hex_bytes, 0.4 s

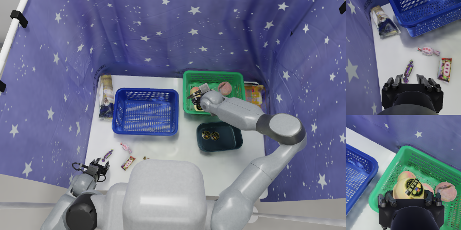R 162 1264 568, -7 88 47, 89 -17 43, 75. L -357 1352 229, 5 83 55, 92 17 -35, 42. Camera 1416, 1 94 34, 100 -1 0

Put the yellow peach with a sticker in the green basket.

551C4D97758E774BE63CE800800800800800800882
